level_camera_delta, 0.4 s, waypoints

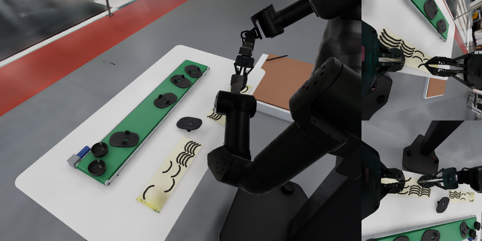R 271 729 906, -17 89 -43, -93 1 37, 4. L 234 779 831, 16 71 68, 97 0 -22, 0. Camera 799, 0 72 70, 100 0 0

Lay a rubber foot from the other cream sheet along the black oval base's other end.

R498497500500500500496 L502493504503500500500
